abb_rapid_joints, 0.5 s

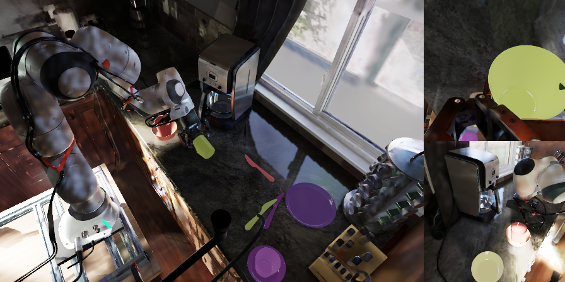R joints 6 3 7 -141 -49 130 133, 470 -10 66, 9 -55 -83, 99 12 3, 72. Camera 107 -614 915, 37 54 -76, 82 -57 0
MoveAbsJ [5.6,2.7,6.7,-140.5,-48.8,130.4,133.0], vmax, fine, tool0;
g_MoveTo 72.3;

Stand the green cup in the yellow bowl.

MoveAbsJ [5.6,2.4,6.8,-140.8,-46.5,129.8,130.0], vmax, fine, tool0;
g_MoveTo 31.8;
